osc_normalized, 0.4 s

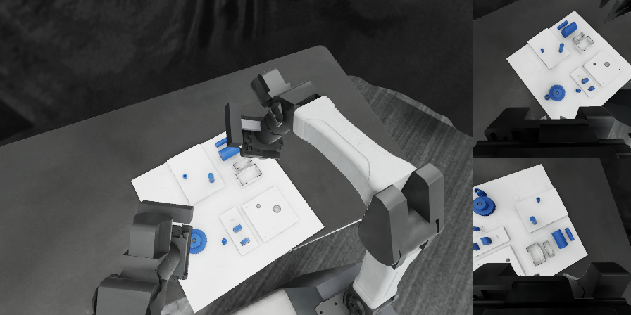R 419 -203 104, 24 34 -91, 93 -36 11, 50. L 257 90 120, 41 -25 -88, -53 -85 0, 30. Camera 147 0 762, 38 -18 -91, -43 -90 0

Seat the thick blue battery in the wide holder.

[0.132, 0.093, -0.059, -0.042, -0.007, 0.205, -0.30, -0.018, 0.282, 0.110, -0.019, -0.048, 0.149, 0.15]
